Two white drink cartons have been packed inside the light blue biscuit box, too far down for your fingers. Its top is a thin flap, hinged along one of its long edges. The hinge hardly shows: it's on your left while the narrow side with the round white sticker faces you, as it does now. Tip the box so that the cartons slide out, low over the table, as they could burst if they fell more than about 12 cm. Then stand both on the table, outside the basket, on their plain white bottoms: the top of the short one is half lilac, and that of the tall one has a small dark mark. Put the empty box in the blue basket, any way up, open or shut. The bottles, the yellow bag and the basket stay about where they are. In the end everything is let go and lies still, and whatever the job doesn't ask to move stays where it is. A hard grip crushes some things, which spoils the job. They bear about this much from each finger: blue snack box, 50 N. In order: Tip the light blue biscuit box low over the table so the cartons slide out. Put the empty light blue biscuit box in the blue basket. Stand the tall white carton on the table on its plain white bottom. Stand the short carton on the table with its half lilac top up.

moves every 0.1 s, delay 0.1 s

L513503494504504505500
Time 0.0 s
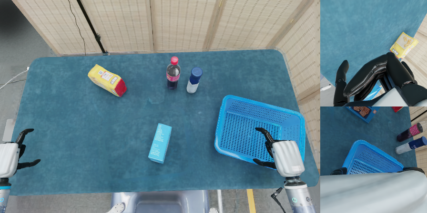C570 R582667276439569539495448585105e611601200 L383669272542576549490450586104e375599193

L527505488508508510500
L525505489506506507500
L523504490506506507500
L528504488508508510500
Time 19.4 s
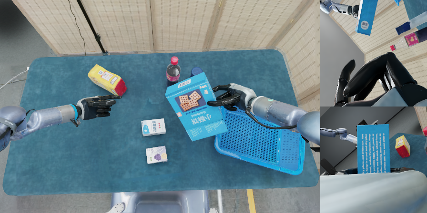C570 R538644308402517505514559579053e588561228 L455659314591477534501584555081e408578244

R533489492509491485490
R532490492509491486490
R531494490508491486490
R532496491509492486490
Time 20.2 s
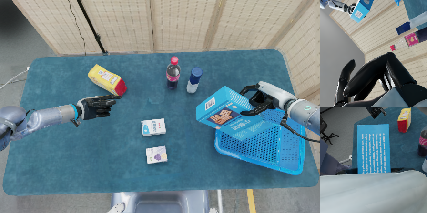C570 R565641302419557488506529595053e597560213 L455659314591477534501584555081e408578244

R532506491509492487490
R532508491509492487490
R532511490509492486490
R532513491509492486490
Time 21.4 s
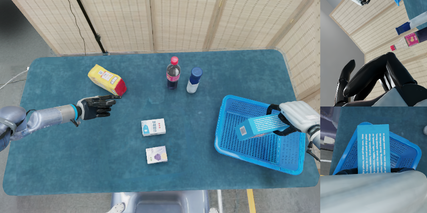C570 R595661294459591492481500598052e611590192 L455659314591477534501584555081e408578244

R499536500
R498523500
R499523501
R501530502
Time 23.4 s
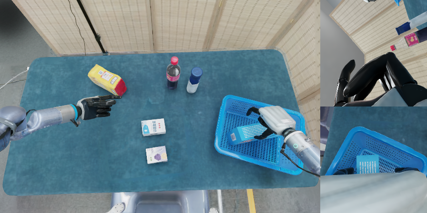C570 R581673296451587491482500598080e611597198 L455659314591477534501584555081e408579244

R465499505499500505500
R465501506499501505505
R465502507500500505505
R465503506500500505500
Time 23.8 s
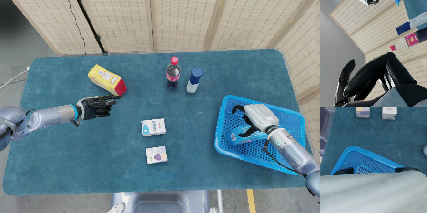C570 R566673297444583490483500599081e610594206 L455659314591477534501584555081e408579244

R465505506499500505500
R464507505499500506500
R464508505499501506500
R464510504499501506505
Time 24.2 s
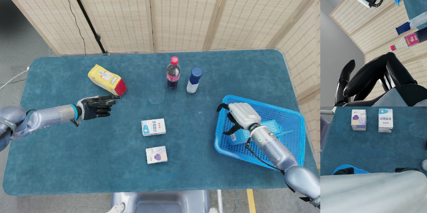C570 R552676299438578490484500599081e608596215 L455659314591477534501584555081e408579244

R465511505500500506505
R465512505500500505500
R466513505499501505500
R467514505499501505500
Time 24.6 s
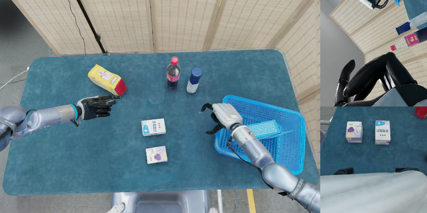C570 R538680301432573490484499599082e603603222 L455659314591477534501584555081e408579244

R468516505499500505500
R468517504499500505500
R468517504499500505500
R468517504500500505500
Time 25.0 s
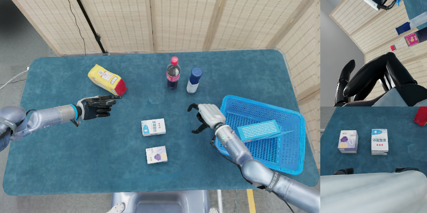C570 R526686302428568489485500599082e598611228 L455659314591477534501584555081e408579244

R469519505500501505505
R469520504499501505505
R472518504499500505500
R482511502
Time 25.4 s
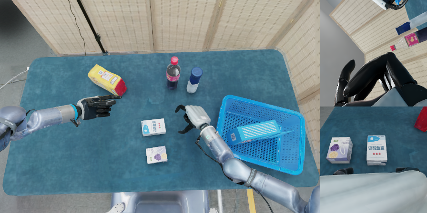C570 R513695304422562489486500599083e590623231 L455659314591477534501584555081e408579244

R485510501500500502500
R485510502
R485510501500500502500
R489508502
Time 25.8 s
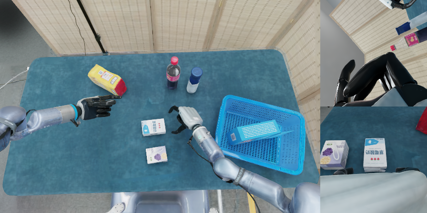C570 R507699304421560489486500599083e586628231 L455659314591477534501584555081e408579244

R492507501500500501500
R492505501
R493504501500499502500
R493504500
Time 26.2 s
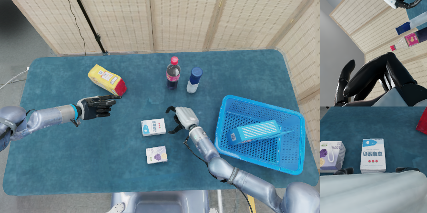C570 R504701305419558489486500599083e583632231 L455659314591477534501584555081e408579244

R494505500
R494504500
R496502500
R498500500
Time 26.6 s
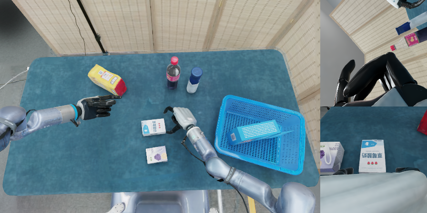C570 R502703305419558488485500599083e581634231 L455659314591477534501584555081e408579244

hold
hold
R494510500
R489521499500501501500
R485526496
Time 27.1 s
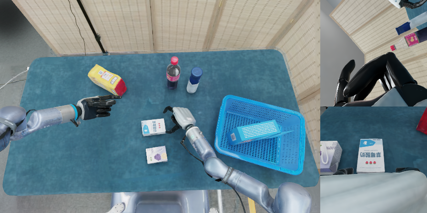C570 R501707305419557489487500599083e578637230 L455659314591477534501584555082e408579244

R486524496
R492515498
R496505498500499499460
R499500500500500500460e500496505
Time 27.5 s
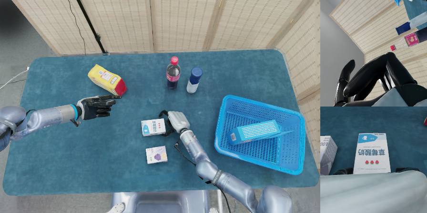C570 R497714304419558489486500599069e572642228 L455659314591477534501584555082e408579244

R500499500500500500460
R501499501501500499460
R501499502500500500460
R500499501500500500460
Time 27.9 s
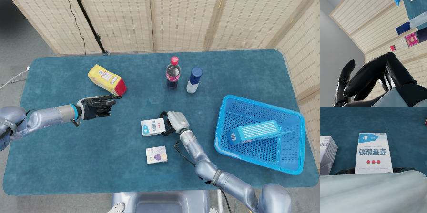C570 R497714304419557488486500599061e573640230 L455659314591477534501584555082e408579244

R501487501504497494490
R502476500507494487490
R503474501508495486490
R504478501508495486490
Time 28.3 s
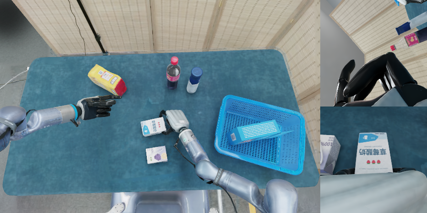C570 R498706304430570489479494598061e575636233 L455659314591477534501584555082e408579244

R502488500504497492490
R500496501
hold
hold
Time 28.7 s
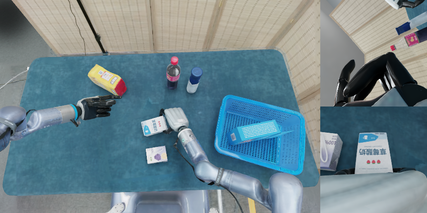C570 R498704304435575490476492597061e576631237 L455659314591477534501584555082e408579244

hold
R503494500504497494490
R506488499507494487490
R507485499508493485490
R508487499508494485490
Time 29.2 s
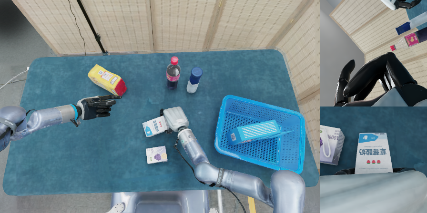C570 R500700303448585493467488594061e576627239 L455659314591477534501584555082e408579244

R510488499509494485490
R510488500509493486490
R510489500508493485490
R511490499508494485490
